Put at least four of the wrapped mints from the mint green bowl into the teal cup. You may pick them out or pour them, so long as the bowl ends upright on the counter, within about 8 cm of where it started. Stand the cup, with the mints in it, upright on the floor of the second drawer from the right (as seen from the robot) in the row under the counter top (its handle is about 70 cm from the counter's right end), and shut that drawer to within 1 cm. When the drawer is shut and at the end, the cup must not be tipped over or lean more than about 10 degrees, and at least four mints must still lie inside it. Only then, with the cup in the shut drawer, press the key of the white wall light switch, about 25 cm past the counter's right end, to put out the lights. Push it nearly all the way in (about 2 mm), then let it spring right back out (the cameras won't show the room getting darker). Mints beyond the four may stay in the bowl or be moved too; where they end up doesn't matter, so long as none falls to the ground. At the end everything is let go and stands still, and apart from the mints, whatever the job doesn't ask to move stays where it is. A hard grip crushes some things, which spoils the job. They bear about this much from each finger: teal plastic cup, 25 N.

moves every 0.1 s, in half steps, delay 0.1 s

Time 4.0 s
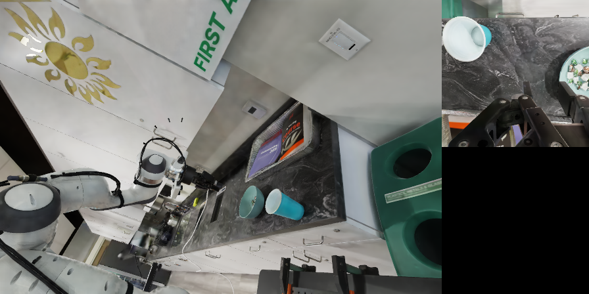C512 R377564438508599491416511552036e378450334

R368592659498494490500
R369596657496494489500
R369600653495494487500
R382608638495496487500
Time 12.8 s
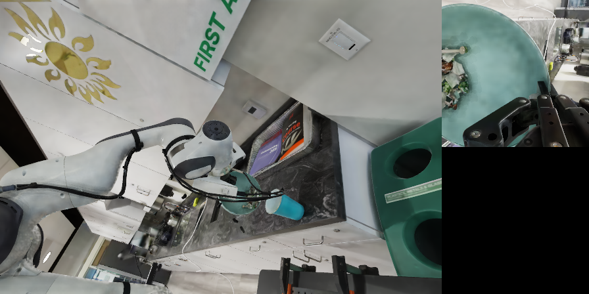C512 R391555419423541549464409520004e386446318

R538524484505502518497
R539524484505502518497
R539526484504502517497
R539526484503502519497
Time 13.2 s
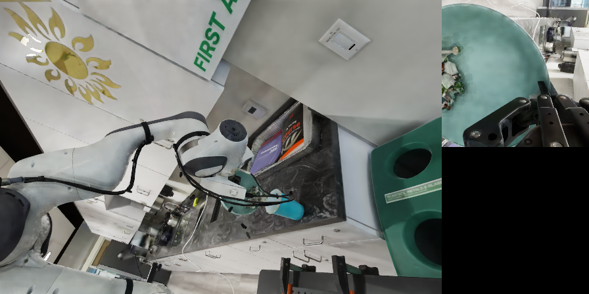C512 R395554416420530552473405513004e391447321

R537528485503502519497
R538528484503502519497
R536530483502500516497
R536530483502500516497
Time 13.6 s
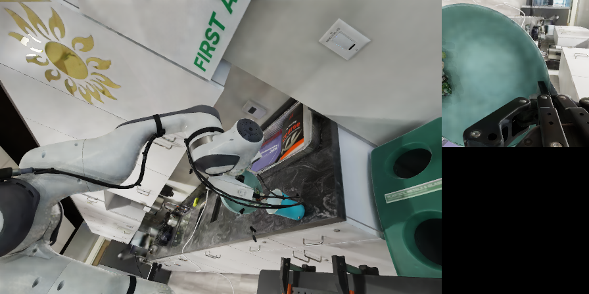C512 R398553414418521553480402509004e396449324

R537530481501500518497
R535532478503500519497
R536534476503500519497
R537536475504498521497
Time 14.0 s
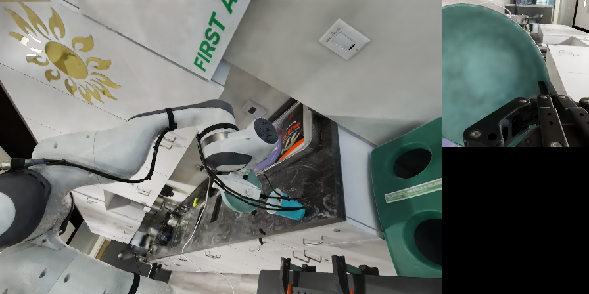C512 R402552413417511554489401503004e401451327

R535536474504498521497
R527538479500496515497
R518540484496496509497
R510538487492496503497
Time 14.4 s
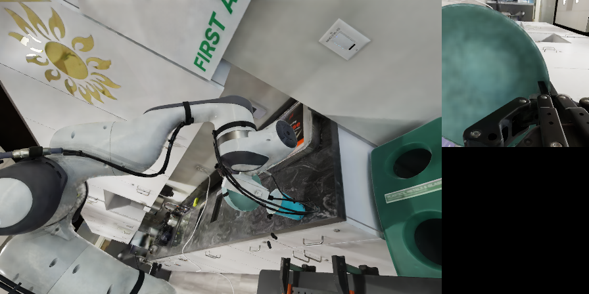C512 R406552411417501556497400497004e408455331

R504534486491496501497
R502530486491496501497
R502530486491496501497
R501528487491496501497
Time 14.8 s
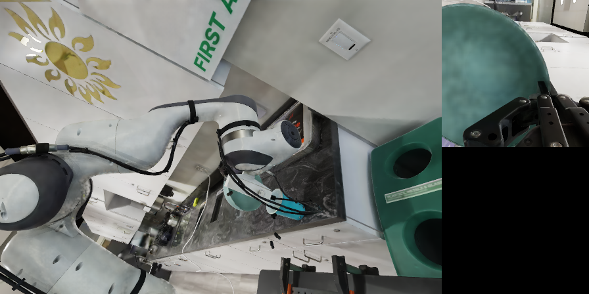C512 R407553411417500555498400497004e410456332

R501524492491498501497
R502516496494498499497
R500508500
R499504502
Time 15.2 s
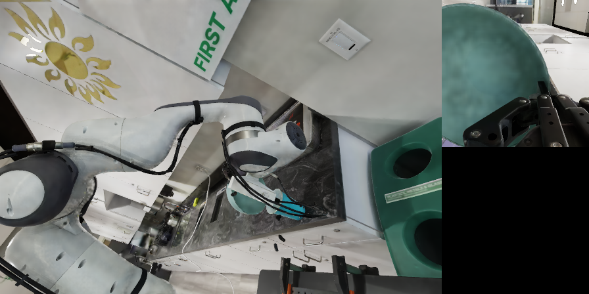C512 R407557409416501554499400500004e411457333

R498500504
hold
hold
hold
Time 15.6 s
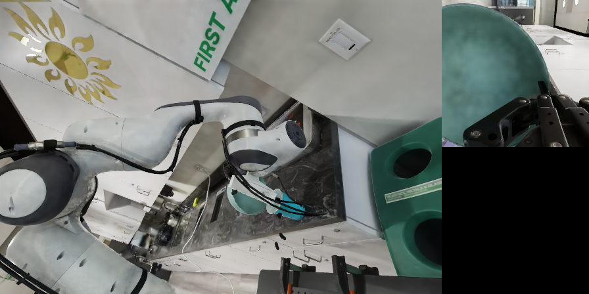C512 R407557409416502553499400501004e411457333

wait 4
R500496500
R477492512490500483497
R457490525479500467497
R420490544468500449497
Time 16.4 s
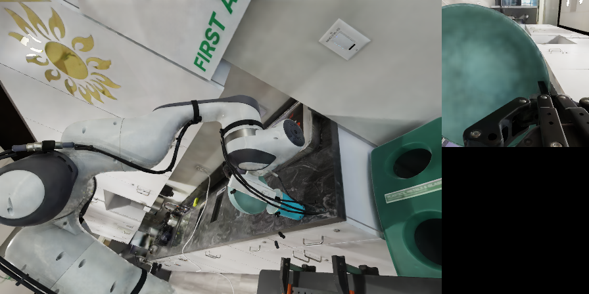C512 R407558410416506554495400504004e408456332

R389488557462500438497
R366492562458500432497
R358498563458502430497
R360514557460502431497
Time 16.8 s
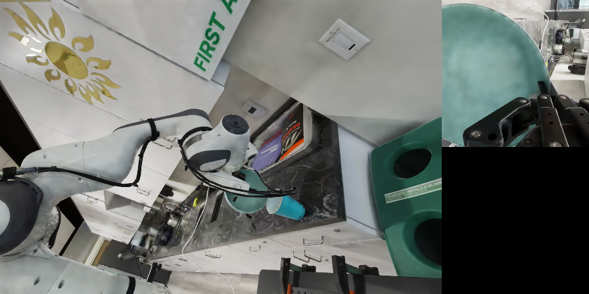C512 R391558422424547545460412525004e389448322

R367530552460500431497
R382552541460496431497
R395568537458496430497
R413580535460496435497
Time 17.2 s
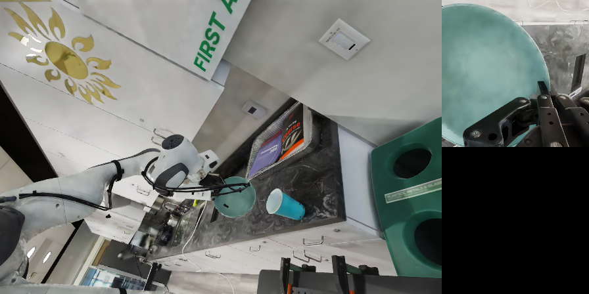C512 R371562429448580531431440540004e375446316

R425586537463496438497
R433600558466496446497
R437612575468496453497
R452596571477498473497
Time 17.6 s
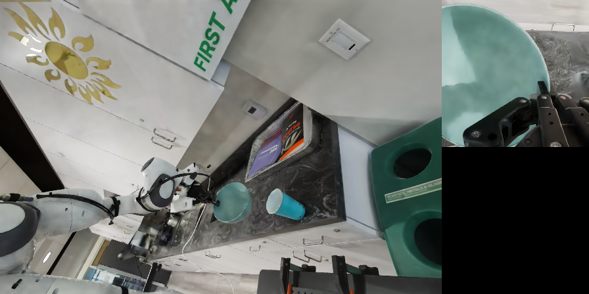C512 R361570433476596517416471546004e374447322

R447610599479498478497
R443622621477498477497
R433638645474498469497
R424654657470500468497
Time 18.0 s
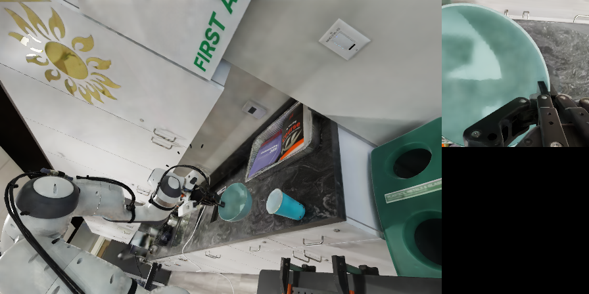C512 R354581445493599510412489547004e377454342

R423662663467500464497
R431660660467500464497
R453626630475500472497
R466602625485502478497
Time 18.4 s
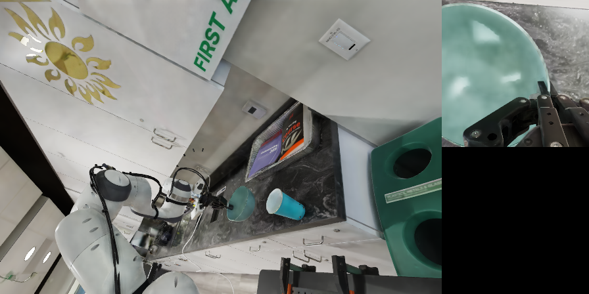C512 R342601461510599495412511546004e372473368

R482582612492502483497
R498584566490502487497
R503594534491500492497
R506588511489500495497
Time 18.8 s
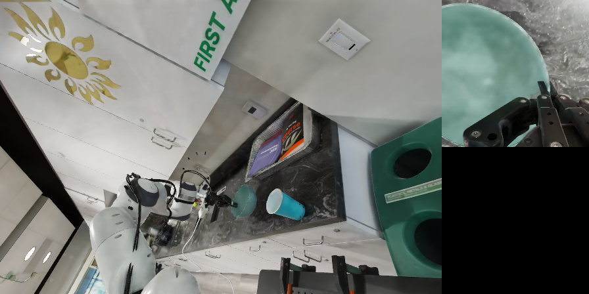C512 R337610476516598494413517547004e365491379

R508574501491498496497
R510552498491498496531
R509536495493498497531
R507528494493498497529
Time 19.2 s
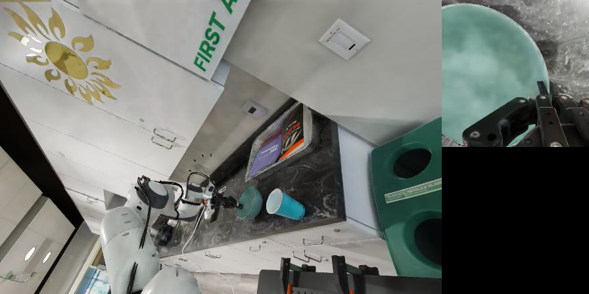C512 R337618478517598493413518547010e364497382

R506526492493498497520
R499488491491498496510
R492448492491498496500
R473434456497474477500
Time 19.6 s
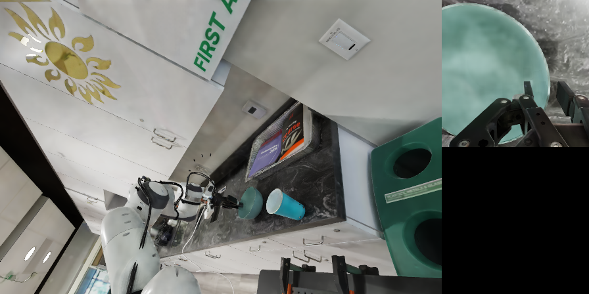C512 R337616478518598493414519547035e363497382

R455430413503448458500
R437462362506420440500
R432494320509402430500
R435530307511394435500
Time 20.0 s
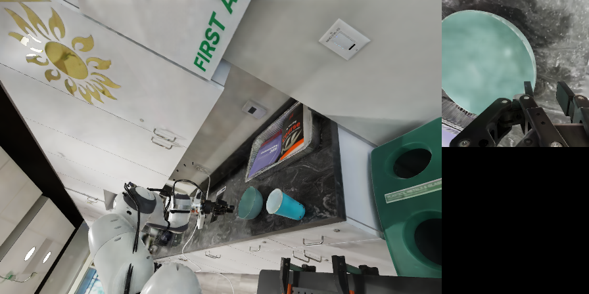C512 R328608472537593505410535525034e355490376

R443554308509388443500
R449578326508388456500
R450592343504388465500
R440612383501396477500
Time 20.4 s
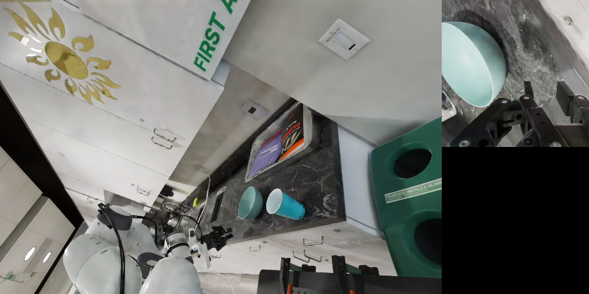C512 R313615449551576540423561481034e340482364

R428626415499402487500
R416640462500412496500
R410654496501420503500
R414658522501430507500
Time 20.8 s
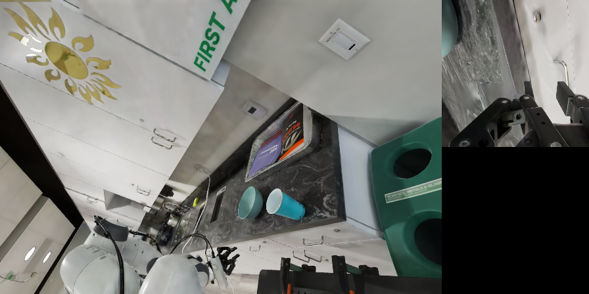C512 R300630438529570565446568451034e332485361

R416656538501438509500
R443620530498460506500
R468586514497478503500
R487554501493490501500
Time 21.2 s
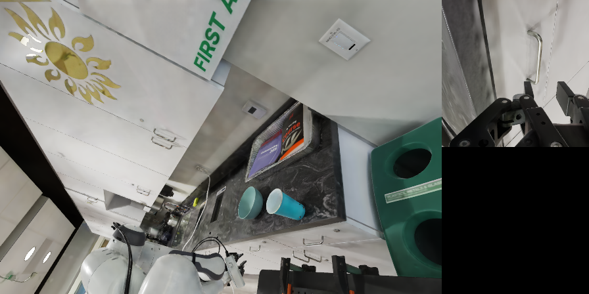C512 R289646443507568573459569440034e327499365

R494534493493494501500
R498526488491496501500
R504526486491498501500
R508526486492500499500
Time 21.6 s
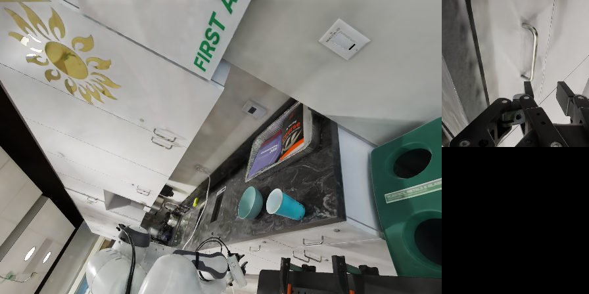C512 R286648444504568573461568439034e326503366

R508520491
R506514496
R503506499
hold
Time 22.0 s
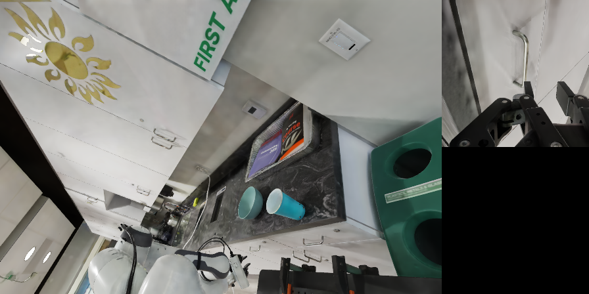C512 R288651443504570571461567437034e326504367

hold
R498496499
hold
hold
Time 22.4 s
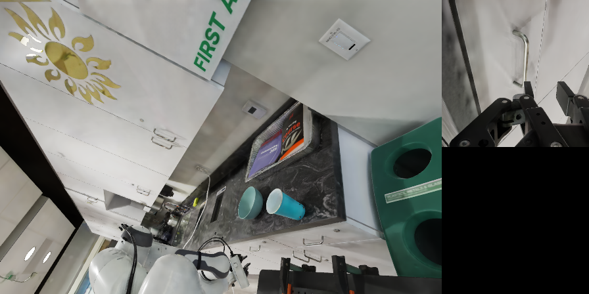C512 R287652443504570571461567437034e327505367

hold
hold
hold
R503498499
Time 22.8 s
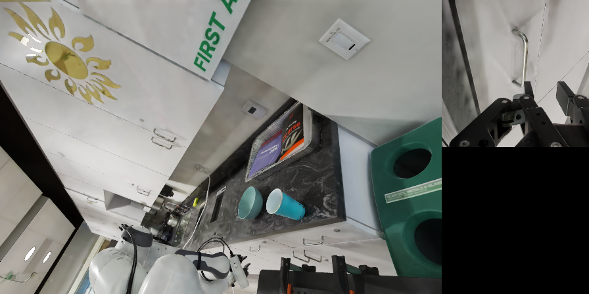C512 R287652443504570571461567436034e327505367

R503496499
R507512520
R510528542
R512544558
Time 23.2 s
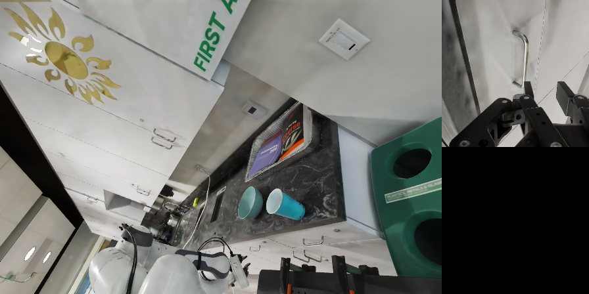C512 R288652445505570571461567437034e327506368

R513560566
R506566561
R500566555
R492558544
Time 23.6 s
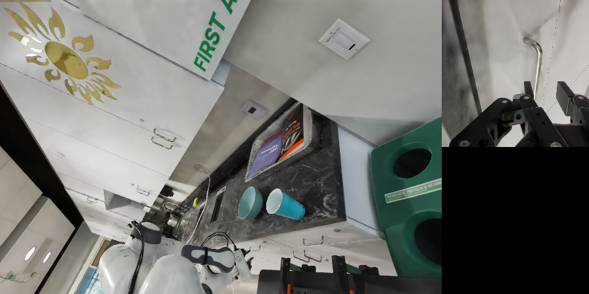C512 R291657452506570571461567437034e329512371

R489548536
R487542531
R488538528
R491528522501496503466
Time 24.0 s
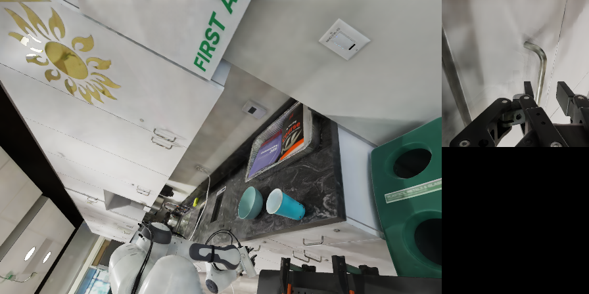C512 R291662457506570571461567437034e331519373

R493520517501498503466
R494512513501498503469
R495506511500496500479
R495506507500496500489
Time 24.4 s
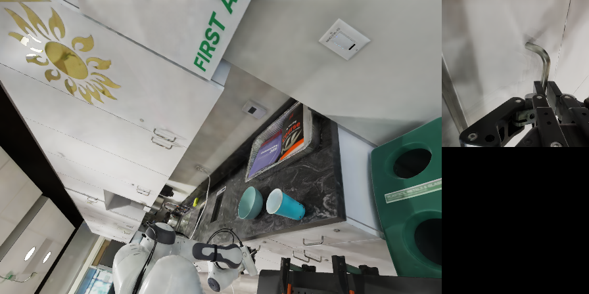C512 R291664460505570571460567437010e331522374

R495506507500496500493
R485506489500496500493
R476506474500496500493
R452506436
R429506397
R405506361
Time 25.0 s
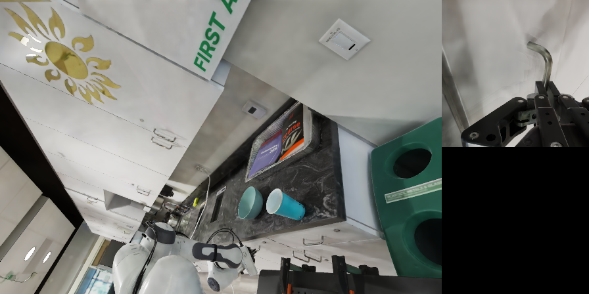C512 R290664459506570571460567437008e331521374

R390506335
R382504323
R382504323498496504493
R384504328500496504493
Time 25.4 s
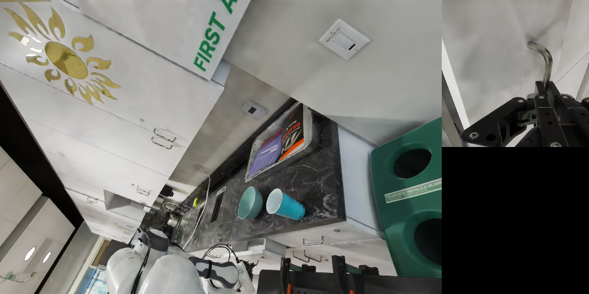C512 R280664441507570571461568437008e325518369

R390504335499496506493
R395504344501496507493
R397504349501496507493
R400504352501496507493
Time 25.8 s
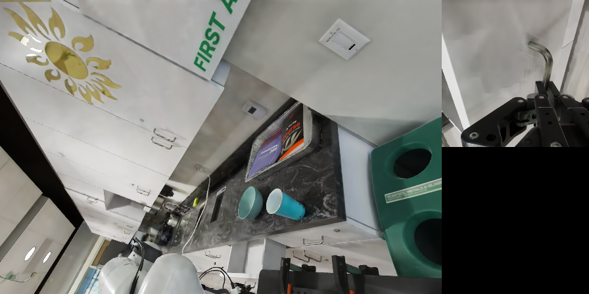C512 R266664419507570571462568437008e317516361

R399504354501496507493
R413504373502498505493
R424504393504498506492
R449504432505498504492
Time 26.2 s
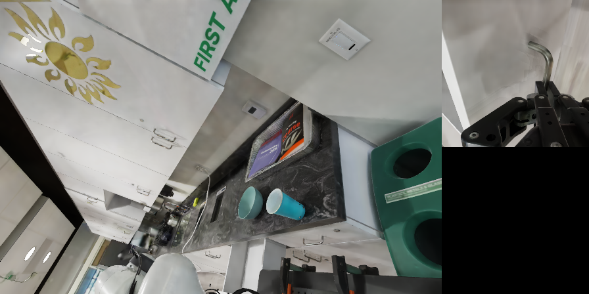C512 R255664400506571570462566435008e312516354

R469504465505500504492
R484504491506500502492
R492504503506500502492
R494504504506500502492
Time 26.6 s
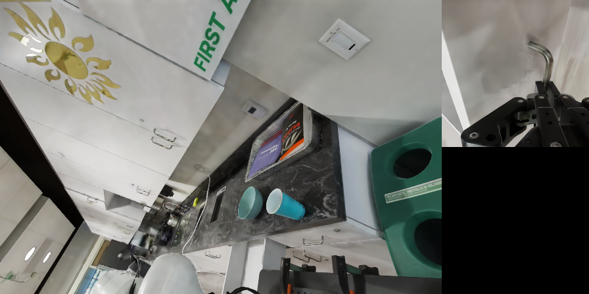C512 R250664393505572569462565435008e309516351

R493504506506500502492
R494504504506500502492
R494504504506500502492
R494504504506500502492
R494504504
R494504504
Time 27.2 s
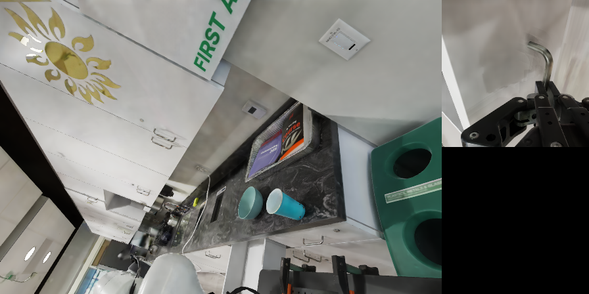C512 R250664393505570571461567436008e309517350

R494504504
R494504504
R494504504
R494504504501498503519
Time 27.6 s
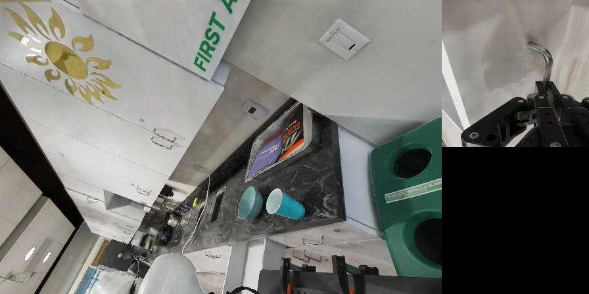C512 R250664393505570571461567437008e309517350

R494504504501498503518
R494504504501498503518
R500502500500498500509
R502474475
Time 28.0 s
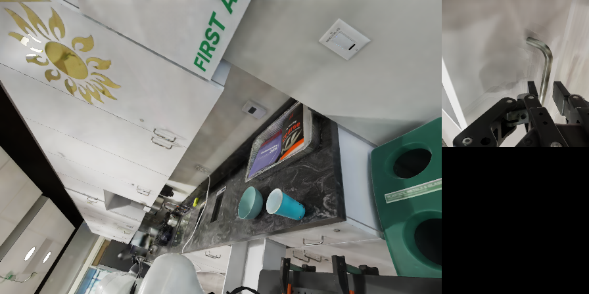C512 R249664394504570572461567437026e309518350

R502448451
R514394443500492489540
R532346442502484479540
R569304462505478463540
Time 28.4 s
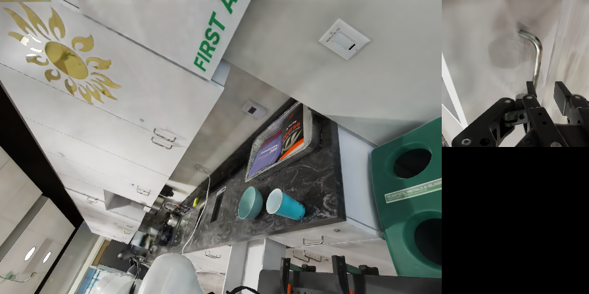C512 R246661390502569572463567436033e308514348

R602280481505474452540
R642280498504476445536
R674290510501480442527
R705316519498486438518
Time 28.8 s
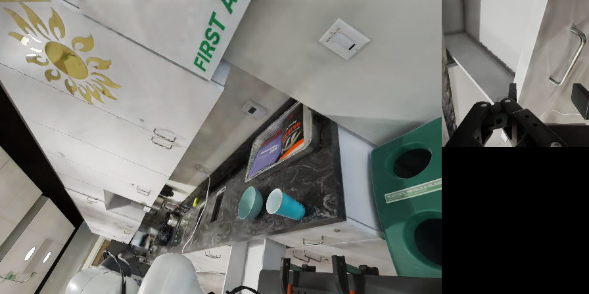C512 R253635388506566575483575436070e314493344

R723338522494490439508
R735362525491496440500
R741378527489502441500
R741388527485506444500
